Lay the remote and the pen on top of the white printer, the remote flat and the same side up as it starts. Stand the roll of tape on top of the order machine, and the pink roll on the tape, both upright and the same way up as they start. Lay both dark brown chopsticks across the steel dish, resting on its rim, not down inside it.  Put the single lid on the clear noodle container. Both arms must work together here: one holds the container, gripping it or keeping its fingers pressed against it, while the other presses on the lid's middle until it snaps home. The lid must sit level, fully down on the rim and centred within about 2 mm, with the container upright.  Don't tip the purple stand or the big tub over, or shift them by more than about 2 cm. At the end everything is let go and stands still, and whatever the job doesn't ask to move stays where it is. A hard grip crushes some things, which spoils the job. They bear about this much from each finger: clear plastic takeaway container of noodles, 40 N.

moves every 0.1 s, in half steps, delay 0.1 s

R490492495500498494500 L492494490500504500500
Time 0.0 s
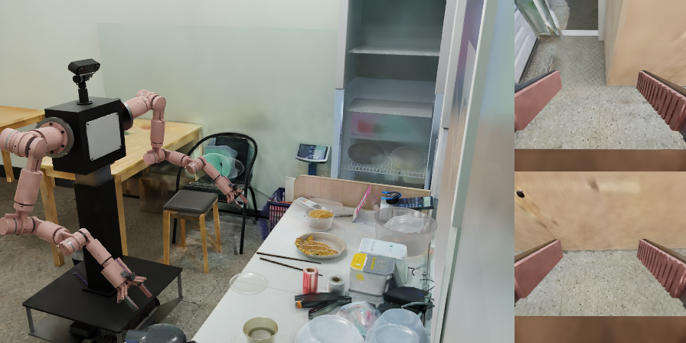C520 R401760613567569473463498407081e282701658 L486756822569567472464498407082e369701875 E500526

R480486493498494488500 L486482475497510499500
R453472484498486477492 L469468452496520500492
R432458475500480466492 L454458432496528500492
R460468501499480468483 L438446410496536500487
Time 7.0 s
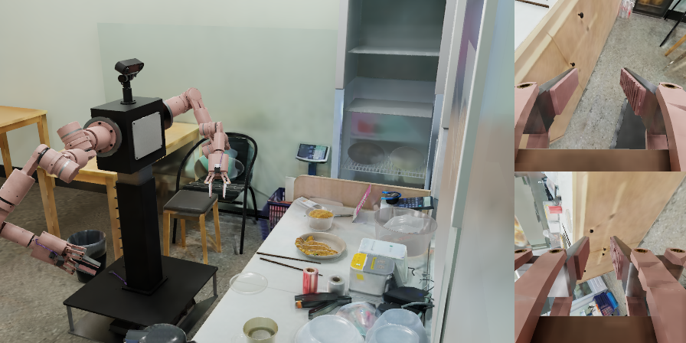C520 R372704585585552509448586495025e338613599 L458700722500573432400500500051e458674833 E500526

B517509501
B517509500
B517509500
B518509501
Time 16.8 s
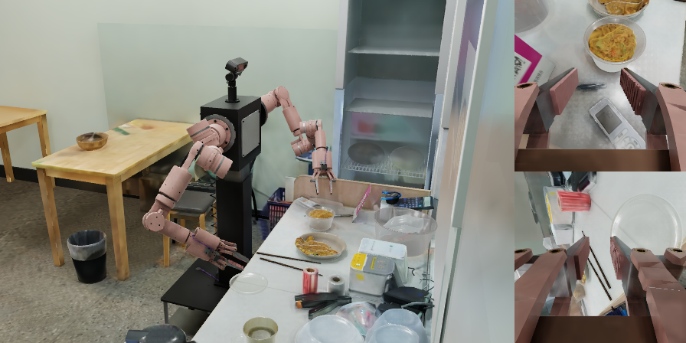C520 R492706595585552511448585494025e455613608 L574700732501572431400500498050e571675844 E500526

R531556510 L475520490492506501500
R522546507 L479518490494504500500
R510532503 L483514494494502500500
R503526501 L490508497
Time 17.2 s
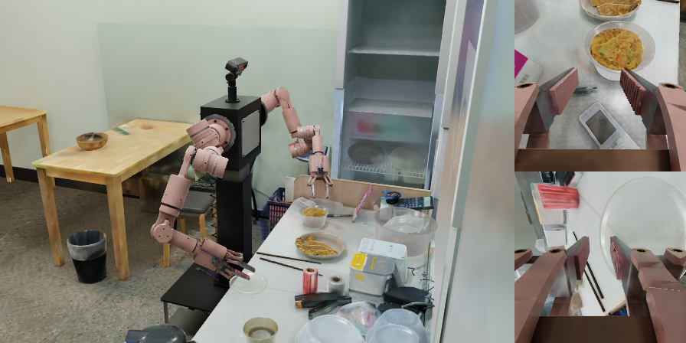C520 R496716596585552510448585495025e451616607 L569704730499568427400500502050e568679846 E500526

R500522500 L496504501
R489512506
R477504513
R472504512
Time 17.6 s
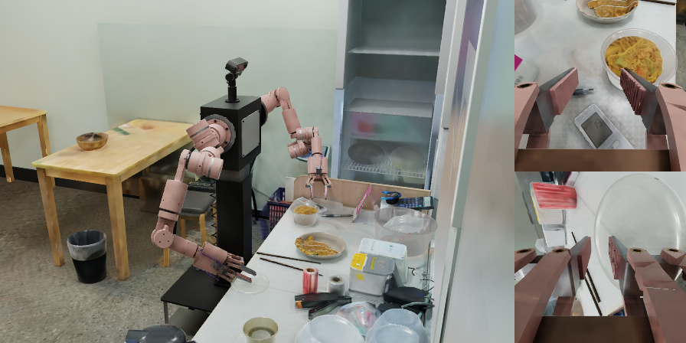C520 R497718597586550510450587494021e447619607 L568704729498568426400500502050e567681847 E500526

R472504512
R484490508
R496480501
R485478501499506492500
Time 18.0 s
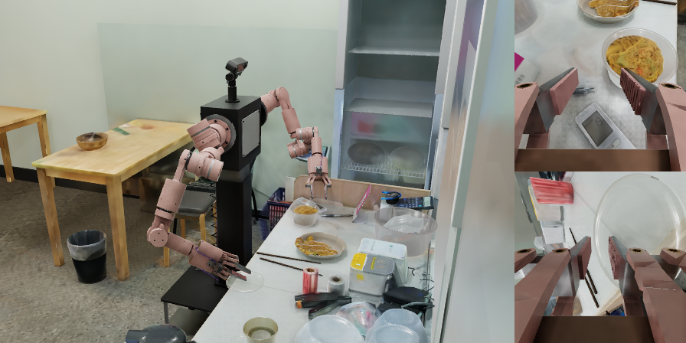C520 R493718599585551510449586494022e446620607 L569704730499568426400500502050e567681847 E500526

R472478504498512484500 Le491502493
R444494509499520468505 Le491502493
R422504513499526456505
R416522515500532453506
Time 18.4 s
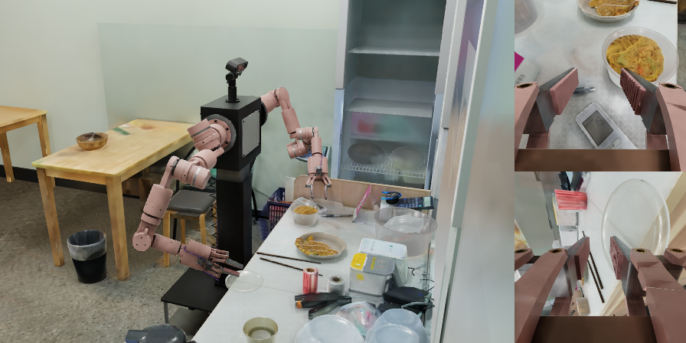C520 R484714600594535500465594498025e434629611 L569704730499568426400500502050e566681847 E500526

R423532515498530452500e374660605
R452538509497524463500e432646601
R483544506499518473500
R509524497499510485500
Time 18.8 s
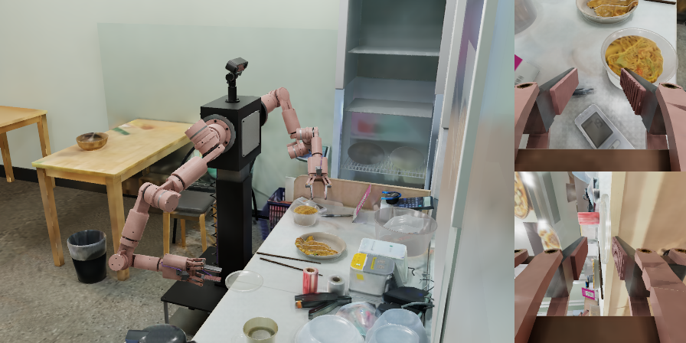C520 R469721603598505480495600500029e410656628 L568704729498568426400500502050e567681847 E500526

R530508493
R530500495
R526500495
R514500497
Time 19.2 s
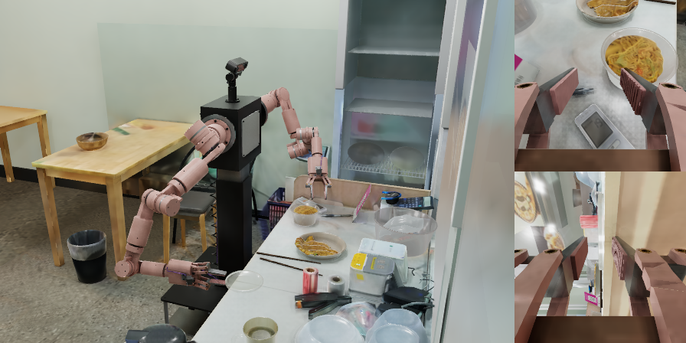C520 R474723602598500478500600500029e410663632 L568704729498568426400500502050e567681847 E500526

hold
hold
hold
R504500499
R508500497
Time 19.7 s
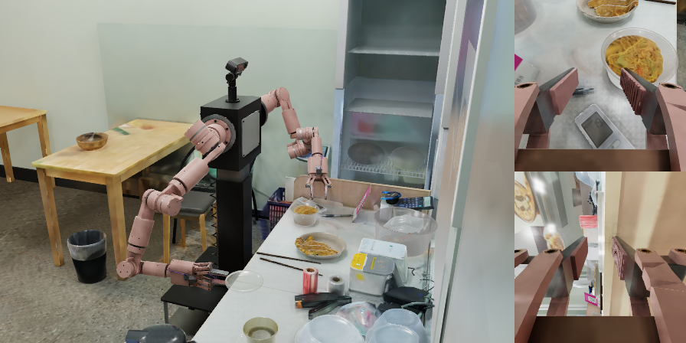C520 R476723602598500478500600500029e411663631 L568704729498568426400500502050e566681847 E500526

R504500499500500500495
R500500500500500500495
R500500500500500500490
R500500500500500500490
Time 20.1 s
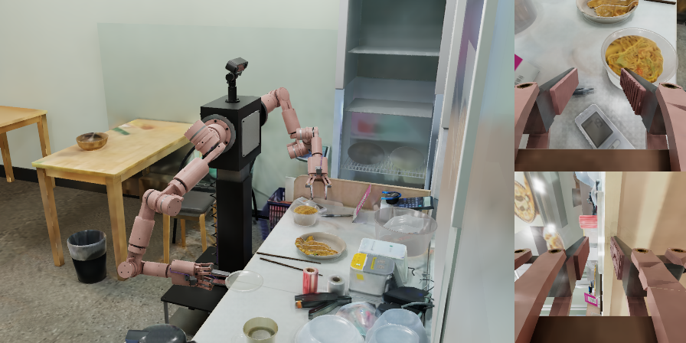C520 R477723602598500478500600500024e411662631 L568704729498568426400500502050e566681847 E500526

R500498500500500500490
R500500500500500500491
R500500500500500500493
R500500500500500500494
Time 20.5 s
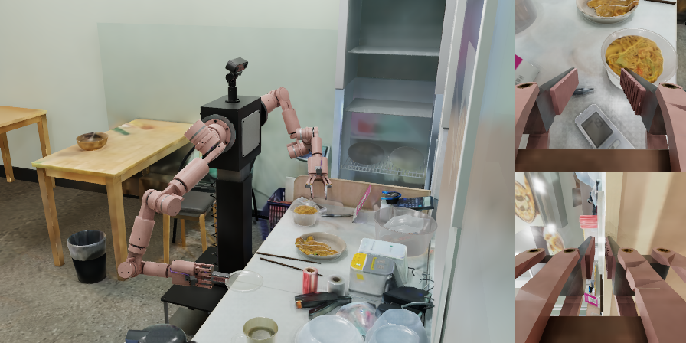C520 R477723602598500478500600500010e412662631 L568704729498568426400500502050e566681847 E500526

R500500500500500500495
R500498500500500500495
R500500500500500500495
R500500500500500500495
R501484502502500499505 L488498509504504501500
R501472502 L477496519506508500500
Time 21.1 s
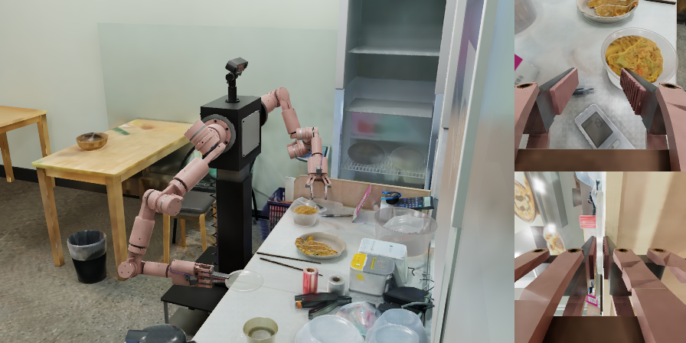C520 R477723602598500478500600500007e412661630 L568705730498568427400500503050e567681847 E500526

R511450519500496500500 L462494531506514498500
R523430539500492500500 L447496541508518499500
R543446572501482502500 L456500531508514499500
R562466601501474502500 L469502520506510500500e490504495
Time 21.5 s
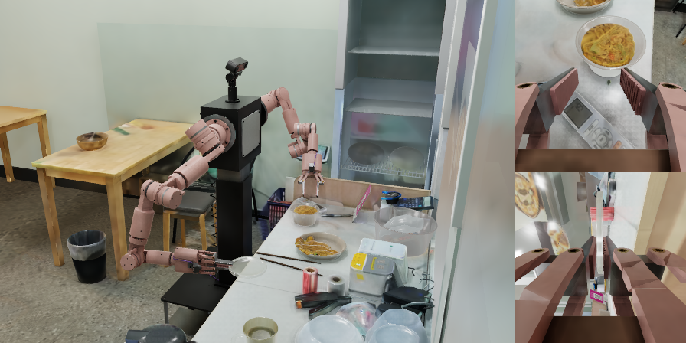C520 R481712608598500482500600500007e414650623 L558704737490572431401499513050e568680847 E500526

R568472611500474500500 L484502510e485508495
R569474613500474500500 L496498499
R568476611502474499500
R568476611502474499500e526482484
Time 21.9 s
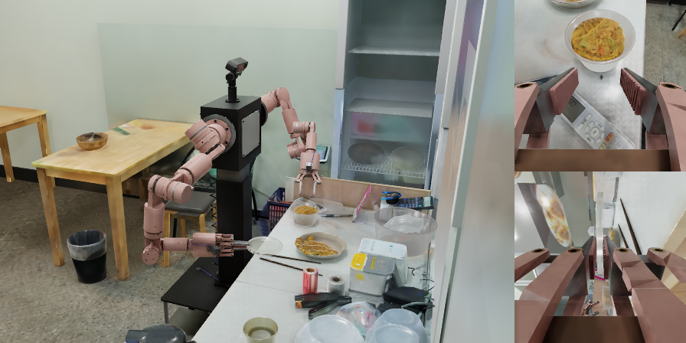C520 R496706633600501502499600500007e421644616 L556704739488574434401500517050e567681846 E500526

R571480613501474502500e524486485
R571480613501474502500
R569484613499472503500 Le489508498
R571486613498470505500 Le486508497
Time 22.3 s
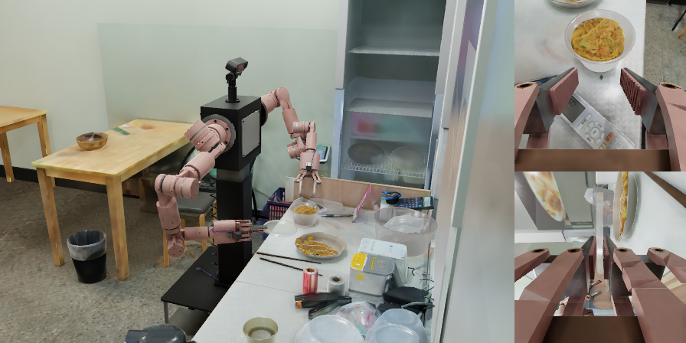C520 R511703658597503523497600500007e428641613 L556704739488574434401500517050e567681846 E500526

R571486613498470505500
R571486614498470505500
R571488614498470505500
R573490612497470503500
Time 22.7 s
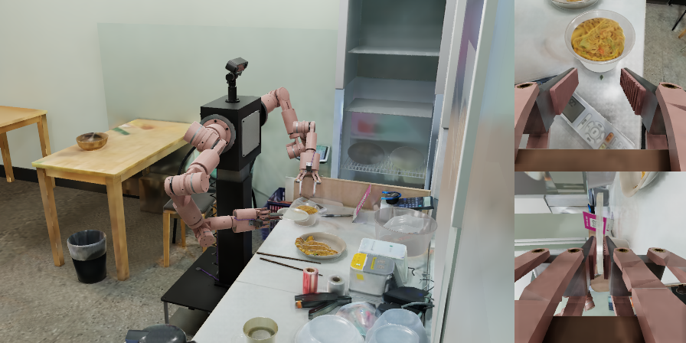C520 R526701684589510545491600497007e436642611 L556704739488574434401500517050e565681846 E500526

R565490598497474503500
R557488586497476503500
R539490560498484501500
R526490535499492498500e515520505
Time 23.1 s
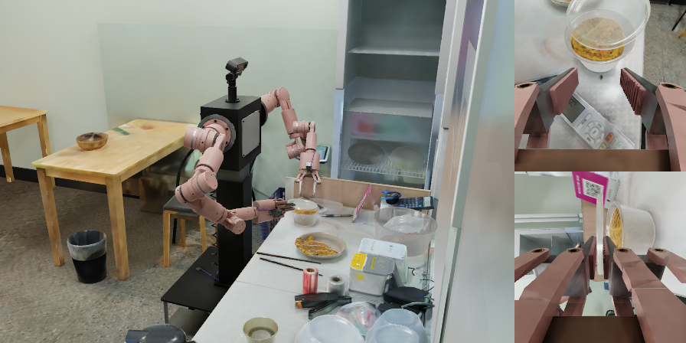C520 R539700704578514561488599492007e444648611 L556704739488574434401500517050e565681846 E500526

R510496516 Le489506500
R503496503 Le489506500
hold
hold
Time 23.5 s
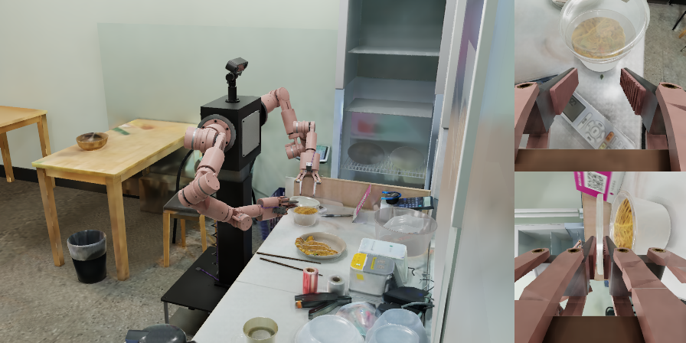C520 R541700708576514563489599492007e446651612 L556704739489574434401500517050e564682845 E500526

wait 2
R505512496
R511522494
R508522497
R504520499
R498512494
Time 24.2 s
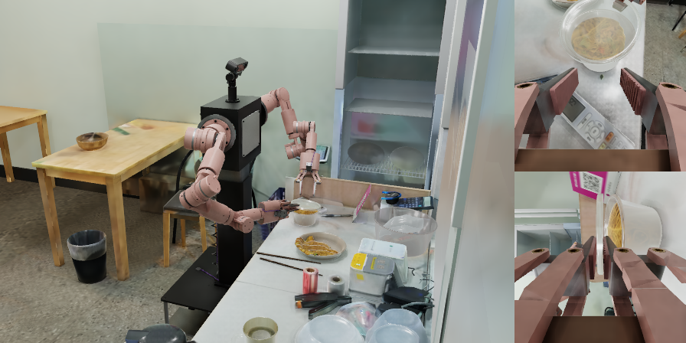C520 R543704707576514564489599492007e447653612 L556704739489574434401500516050e564682845 E500526

R491502493
R494498496500500500514
R499496498498500501508
R491496493500500500508 L499510496
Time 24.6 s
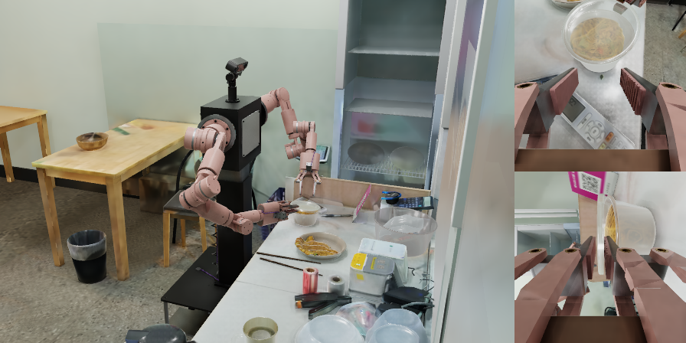C520 R542704706576514564489599492013e447652612 L556704739489574434401500517050e564682845 E500526

R483498487 L499522492504500499500
R475498479 L498534488508500497500
R470496475 L496538484508500499500
R485470488488502515500 L494540483508500499500e481502481
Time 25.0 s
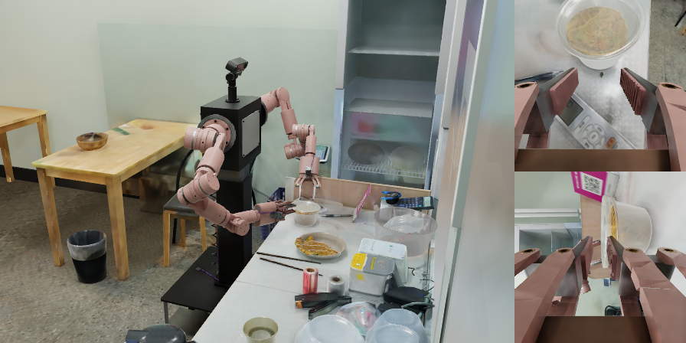C520 R538703703576513564490599492017e446647611 L556710737489576436401499516050e562682844 E500526

R503444503477502530500 L495538481508500497500e480500480
R528460530472500536500 L493524481
R553488551471502536500 L496516484
R564500577473498542500e672502523 L498512482
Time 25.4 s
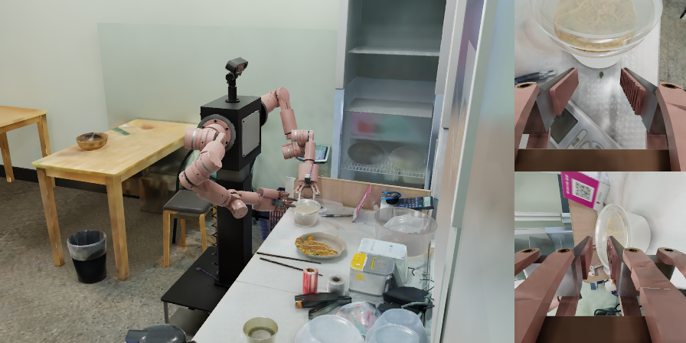C520 R541695702575534557473594479017e451633608 L555717733490579440401500516050e559681840 E500526

R566532595462494554500e803386573 L498508482
R544568599452484556500e838316615 L496504484e501498485
R516610579435474556500e832250664 L496504484e503504484
R500618530425472540500e761258650 L495500493e509514484
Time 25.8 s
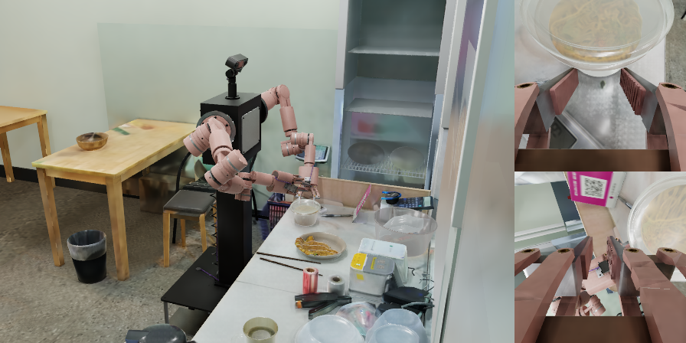C520 R553685718572538558457590494017e473630613 L554718729490579439401500517050e558678839 E500526

R509600465424480519500e672284627 L499502498e507520489
R525556427437492504500e591326592
R526508448468498495500e525412546
R506498494495498498500
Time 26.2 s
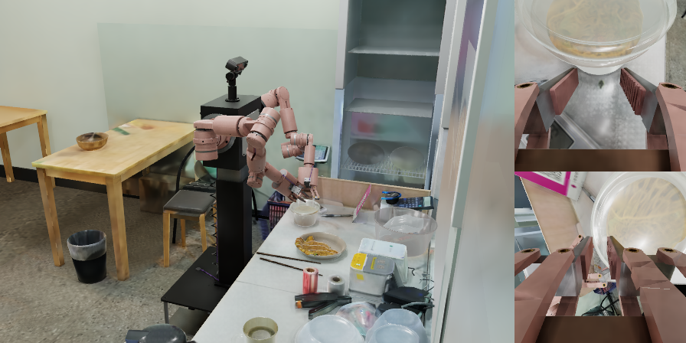C520 R553699718559564548448576462017e502605628 L554719729490579440401500516050e558680838 E500526

hold
hold
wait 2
R499512496 L500502500500500500495
R497522492 L500500500500500500495
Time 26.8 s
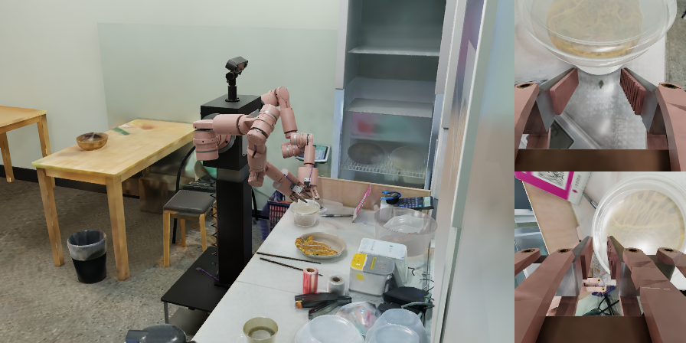C520 R554700718559565548449576460017e502603629 L554719729490579440401500516050e558680838 E500526

R498522494e515502512 L500500500500500500490
R499516498e520492520 L499500498500500500493
R500514500 L499502498500500500491
R500514500 L499502498500500500494
